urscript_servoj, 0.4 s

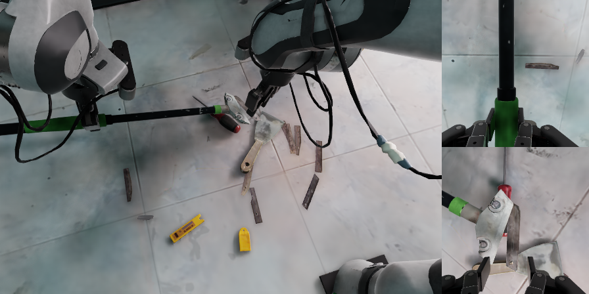R joints -25 10 31 -133 18 136 -39, 490 -198 113, -9 29 -95, 49 -82 -30, 51. L joints -49 7 31 -120 11 119 66, 514 187 203, -5 24 -97, -100 -2 5, 31. Camera 148 -5 755, 38 -10 -92, -28 -96 -1
servoj([-0.4401, 0.1738, 0.5404, -2.3268, 0.3169, 2.3753, -0.6739]) # right
rq_move(110) # right
servoj([-0.8529, 0.1180, 0.5458, -2.0998, 0.1888, 2.0706, 1.1465]) # left
rq_move(167) # left

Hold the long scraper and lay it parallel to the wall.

servoj([-0.4188, 0.1709, 0.5542, -2.3364, 0.3060, 2.3997, -0.6226]) # right
rq_move(1) # right
rq_move(254) # left
